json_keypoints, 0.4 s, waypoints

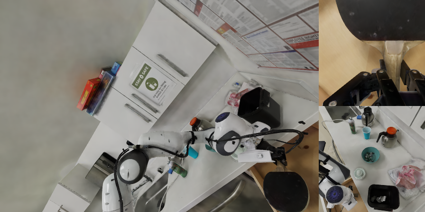R 549 -335 -32, -3 0 -100, 14 99 0, 26. Camera 108 -664 597, 66 75 -7, 40 -43 -81
{"arm": {"points": [553.0, -335.4, 88.3, 545.9, -357.8, -31.6, 552.1, -312.5, -31.7]}}

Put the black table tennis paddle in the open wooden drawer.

{"arm": {"points": [560.0, -341.4, 9.1, 558.5, -351.4, -110.9, 561.9, -331.7, -111.0]}}
